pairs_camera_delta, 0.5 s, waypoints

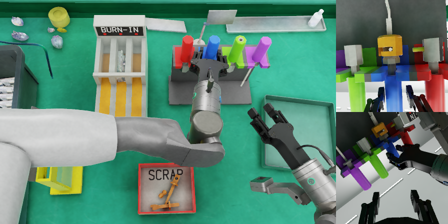R 208 -1 642, -48 -80 37, -78 19 -59, 51. L 104 -146 717, 14 -72 67, -99 -15 4, 36. Camera 838, 2 -38 -93

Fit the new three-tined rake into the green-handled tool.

R: position x=+0 y=+0 z=+0 grip=+1 | L: position x=-30 y=+54 z=-30 rotation rx=-4.1 ry=+1.1 rz=-7.1 grip=+1
